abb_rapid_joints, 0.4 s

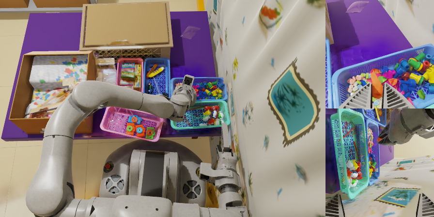R joints -141 17 15 -162 -82 20 22, 352 -266 187, 93 -1 -37, 37 1 93, 119. L joints -22 6 120 -91 -135 -6 55, 618 -139 87, 66 -17 -73, -26 -97 0, 17. Camera -40 -36 1231, 43 1 -90, 6 -100 2
T_ROB_R: MoveAbsJ [-141.0,16.7,14.9,-162.0,-82.3,20.4,21.9], vmax, fine, tool0;
T_ROB_R: g_MoveTo 119.2;
T_ROB_L: MoveAbsJ [-21.8,6.4,119.7,-91.3,-135.0,-6.3,55.0], vmax, fine, tool0;
T_ROB_L: g_MoveTo 17.0;

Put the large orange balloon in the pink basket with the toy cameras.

T_ROB_R: g_MoveTo 119.0;
T_ROB_L: MoveAbsJ [-23.3,6.1,121.8,-93.1,-135.5,-9.1,54.4], vmax, fine, tool0;
T_ROB_L: g_MoveTo 14.1;
